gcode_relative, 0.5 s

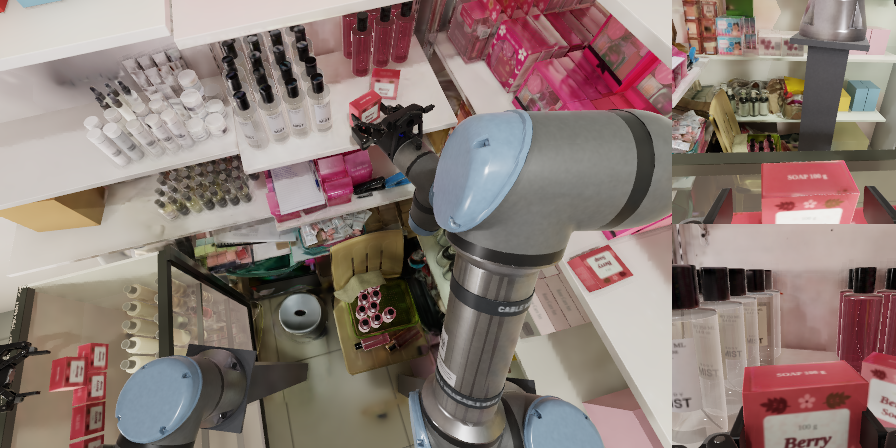R 639 9 365, 81 57 -14, 57 -82 1, 71. L -14 746 144, 22 -91 -35, -96 -26 5, 87. Camera 77 2 937, 41 8 -91, 10 -99 -5

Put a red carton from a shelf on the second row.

T1 G91 G1 X-66.9 Y66.5 Z0.7 A-4.0 B-1.1 C-0.6 S29.8
T2 G91 G1 X84.4 Y-79.4 Z89.0 A15.6 B14.8 C-2.5 S61.6
